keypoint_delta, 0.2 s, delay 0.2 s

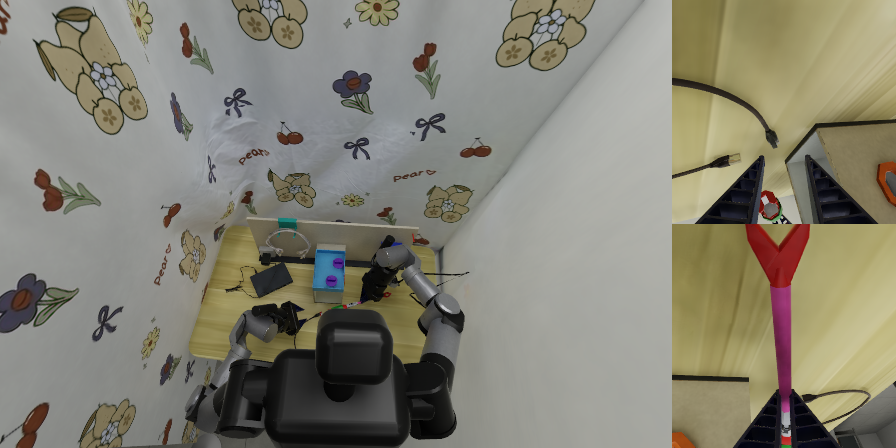R 136 1335 455, -28 92 -26, 30 -17 -94, 9. L -101 1354 403, 43 83 36, -29 -25 92, 35. Camera 1413, 2 85 52, 100 -2 0

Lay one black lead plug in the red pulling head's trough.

R511519512513504508512511526 L531496514480520478484508487
